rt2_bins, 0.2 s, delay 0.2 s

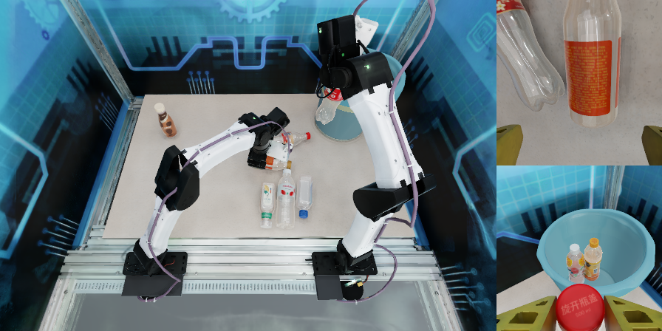R 436 -262 445, 78 -48 -40, -53 -85 -1, 29. L 367 -42 120, 35 -7 -94, -90 24 -35, 80. Camera -116 0 852, 50 0 -86, 0 -100 -1

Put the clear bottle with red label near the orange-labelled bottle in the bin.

0 128 128 128 128 128 128 255 128 128 128 129 128 129 35
